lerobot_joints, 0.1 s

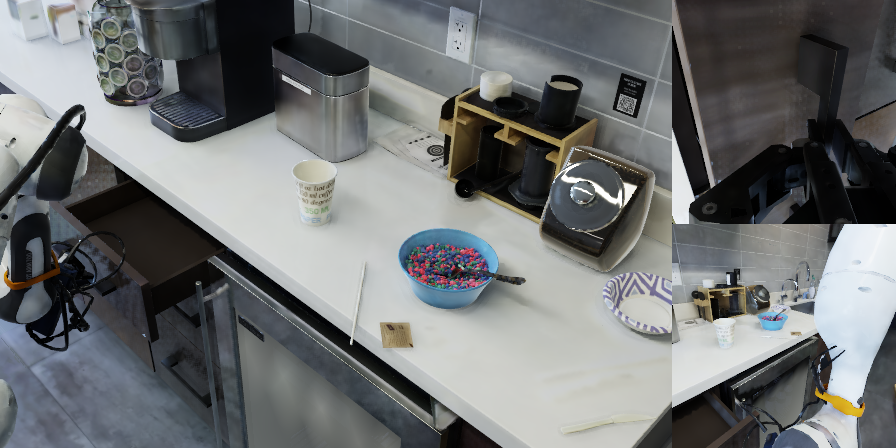R joints 17 49 28 -117 -130 121 65, 531 383 -118, 84 1 -54, -54 14 -83, 14. Camera -214 -676 884, 69 42 -59, 52 -85 0
{"j1.pos": 16.6, "j2.pos": 49.3, "j3.pos": 28.1, "j4.pos": -116.9, "j5.pos": -130.5, "j6.pos": 120.8, "j7.pos": 65.3, "grip.pos": 16}

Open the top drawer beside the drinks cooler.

{"j1.pos": 16.8, "j2.pos": 48.4, "j3.pos": 29.0, "j4.pos": -118.9, "j5.pos": -129.9, "j6.pos": 120.6, "j7.pos": 66.4, "grip.pos": 0}
